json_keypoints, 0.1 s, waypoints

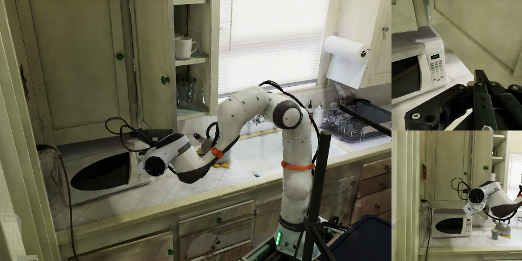R 443 366 412, 74 -59 -33, -63 -77 -2, 0. Camera -649 1148 1142, 67 -60 -43, -67 -74 0
{"arm": {"points": [354.7, 437.0, 451.2, 449.5, 373.7, 412.3, 436.6, 358.0, 411.9]}}

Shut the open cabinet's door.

{"arm": {"points": [352.3, 384.4, 453.6, 446.9, 322.4, 412.3, 434.5, 306.7, 412.4]}}
